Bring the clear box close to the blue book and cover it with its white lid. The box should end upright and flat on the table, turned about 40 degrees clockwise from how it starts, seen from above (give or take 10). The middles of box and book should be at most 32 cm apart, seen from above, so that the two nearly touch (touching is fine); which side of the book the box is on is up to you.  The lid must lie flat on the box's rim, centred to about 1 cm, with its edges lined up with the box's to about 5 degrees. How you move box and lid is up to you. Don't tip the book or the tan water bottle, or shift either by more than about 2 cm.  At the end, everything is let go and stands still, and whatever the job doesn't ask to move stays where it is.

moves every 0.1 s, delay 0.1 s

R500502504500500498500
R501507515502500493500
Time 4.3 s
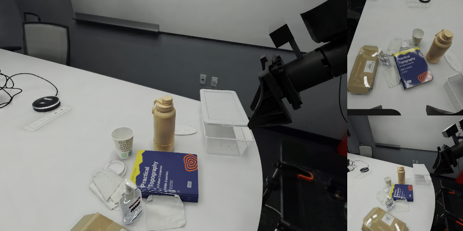C535 R544558335431567528538500592074

R503515531503498486500
R509528550503497477500
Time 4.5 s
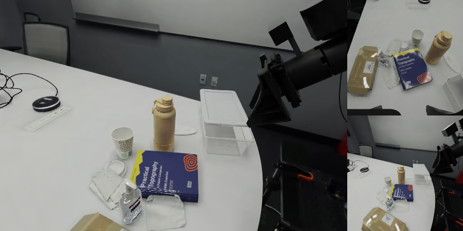C535 R543557337432567529538499592074

R520541563501495469500
R530550569498491465500
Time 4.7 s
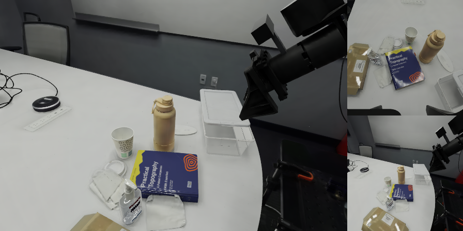C535 R543560347439572532539493592074

R540555569494487464500
R548557566490484465500
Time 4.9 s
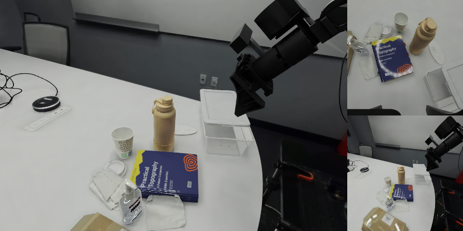C535 R546567360451581531537487592074

R554557559486482468500
R555554548483482473500
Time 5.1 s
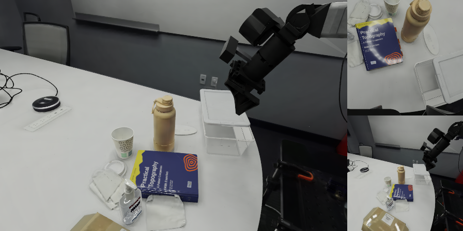C535 R553575373464589526531486594074

R553549536482482479500
R545540522483484484500
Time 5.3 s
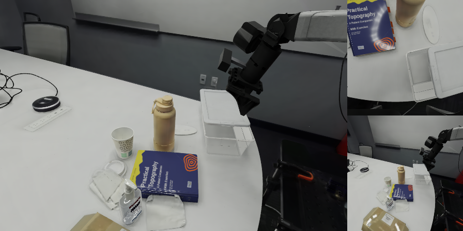C535 R561583384474595518525489596074

R532528508486487489500
R517516498490490494500
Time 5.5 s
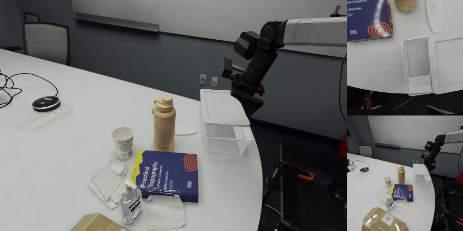C535 R569589389480598510519494598074

R508509492492493497500
R503506491494495498500
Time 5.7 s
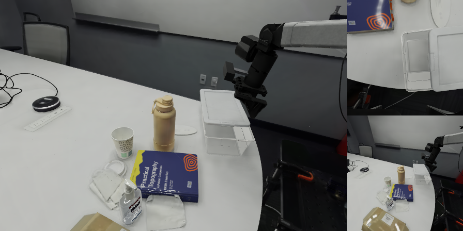C535 R572590390482598506516497599074

R502507493495497498500
R502508494495498498500
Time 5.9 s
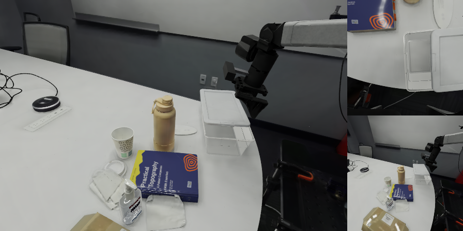C535 R572590390482598505514497599074

R502508494495498498500
R502507495496499498500
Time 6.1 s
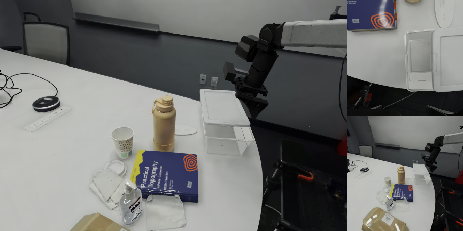C535 R572590389482598504513498599074

R502505496497499499500
R501502498
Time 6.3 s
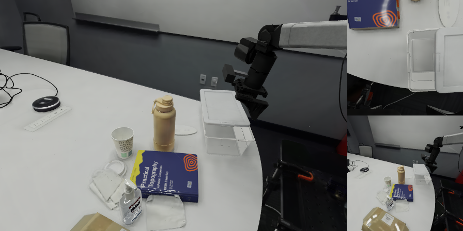C535 R572591389483599501512501599074

hold
hold
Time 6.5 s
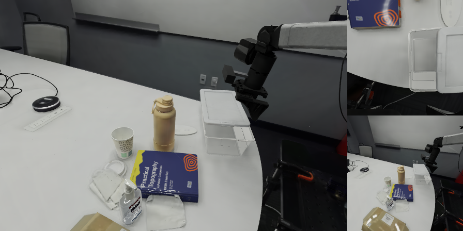C535 R572591388484599500512502599074

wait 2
R494510503
R488519506
R481531509501499500488
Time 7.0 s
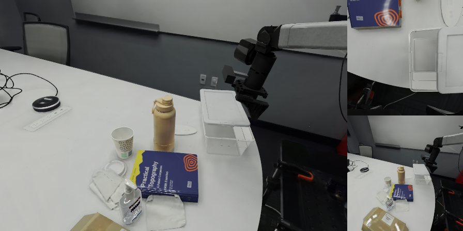C535 R572592388484599500512502599074

R476538511501499500488
R475536512
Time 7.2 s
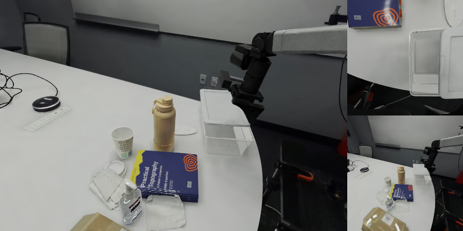C535 R570598389485599498511504599060

R477537512503499502496
R479537514504500502490
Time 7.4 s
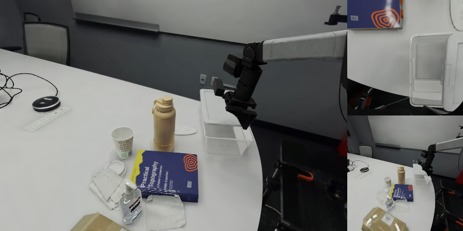C535 R567605389486599496509505599058

R481535514505500503500
R485537510504500502500
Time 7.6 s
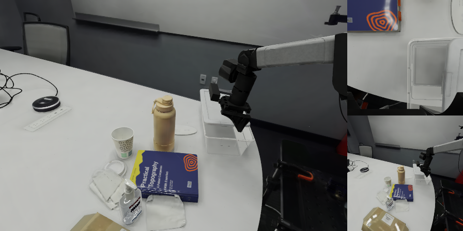C535 R564610391485599497508504600053

R489537506
R492534504
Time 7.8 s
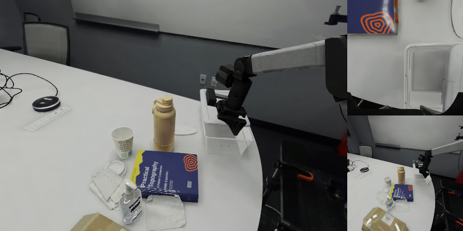C535 R562615393484599498507503600052

R493529503
R494523503
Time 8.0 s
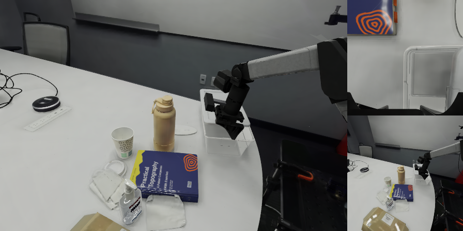C535 R562621393484599498507503600052

R495519502
R496516501
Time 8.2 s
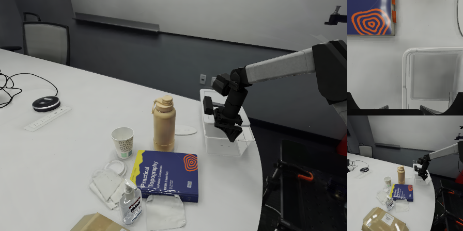C535 R561624393484599499507502600052

R498516500
R498516499
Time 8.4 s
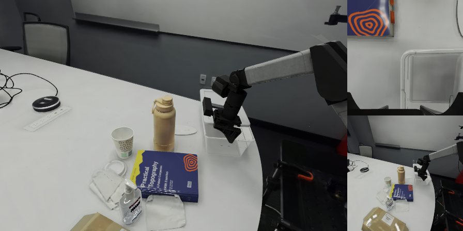C535 R561625394483599500507502600052

R499515498
R499515498
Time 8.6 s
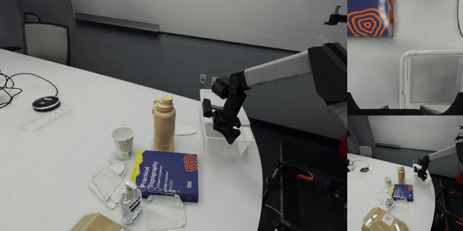C535 R561627394483599500507501600052

R499513498
R499510498
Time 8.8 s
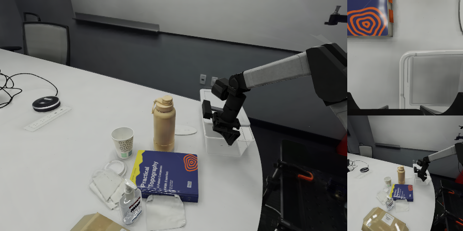C535 R561628394483599500507501600052

R500508498
R500506497
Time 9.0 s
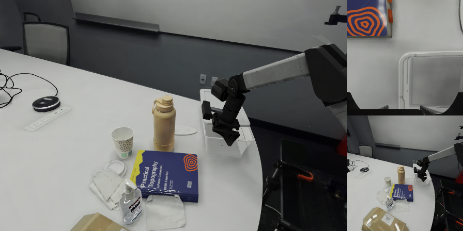C535 R561629394483599500507501600052

R500506497
R500506497
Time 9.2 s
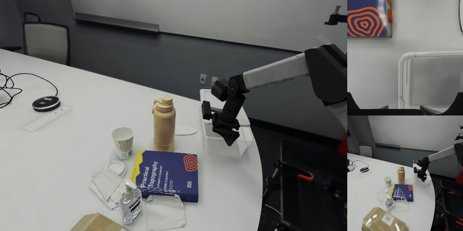C535 R560629394483599500507501600052

R500506496
R500505497
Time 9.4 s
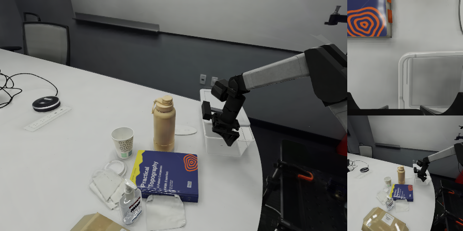C535 R560630394483599500507501600052

R500503498
hold
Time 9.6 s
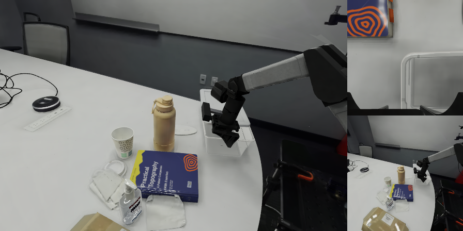C535 R560630393483599500508502600052

hold
hold
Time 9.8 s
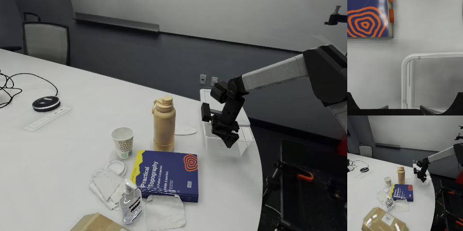C535 R560631393483599500508502600052

hold
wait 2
R501499501500500500460
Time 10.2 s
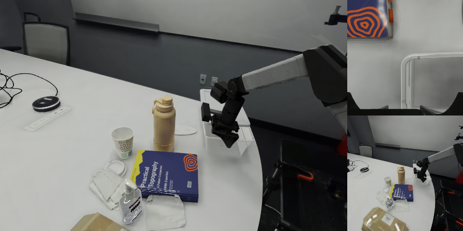C535 R560631393483599500508501600052

R501499500500500500460
R501500500500500500461
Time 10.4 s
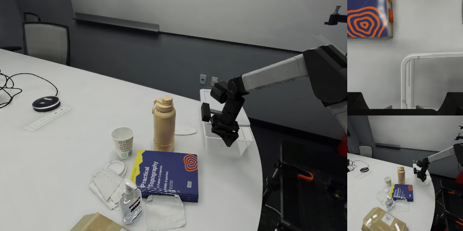C535 R560631393483599500508501600029

R501500500500500500483
R501499500499500500493
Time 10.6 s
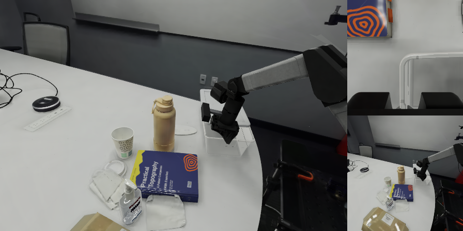C535 R560631393484599501508501600008

R501499500499500500493
R501500500499500500493
R499499497499501500493
R498499495499502500493
R495499490499505500493
R494499485499508500493
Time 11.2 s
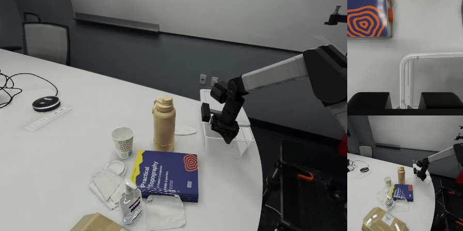C535 R560631393484599501508500600008

R490499477499513500493
R486499470498516500493
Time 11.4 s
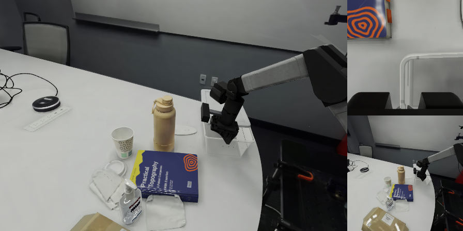C535 R560631393484599503511499599008

R482499463497518501493
R480499458496520501493
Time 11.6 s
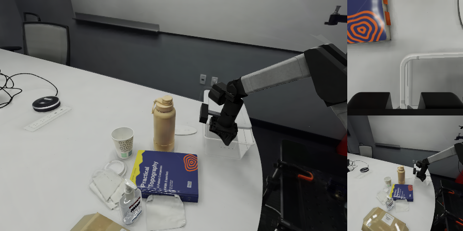C535 R558631390485599505518497598007

R480498456496521502493
R480498456496522502494
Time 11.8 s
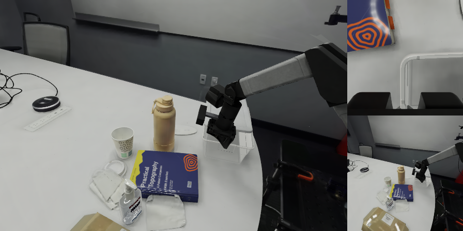C535 R555631385486599507526497597007

R480498456496522503494
R480498457496523503494
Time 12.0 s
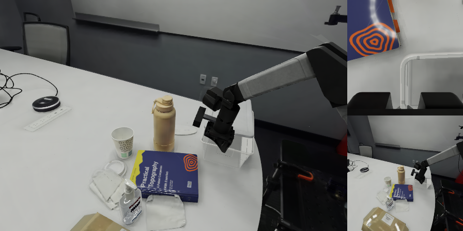C535 R553631380487599509534496594007

R481498459496522503494
R482498463496521503494
